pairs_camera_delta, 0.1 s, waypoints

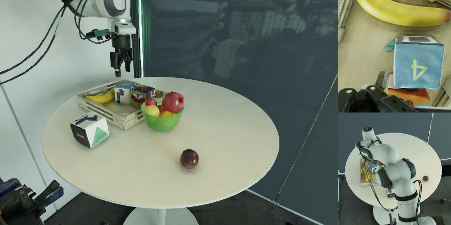R -200 -168 804, -4 88 47, 24 -45 86, 88. Camera 387, 3 -87 -49

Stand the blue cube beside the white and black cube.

position x=+0 y=+35 z=+26 rotation rx=+0.8 ry=+0.0 rz=-0.5 grip=-1
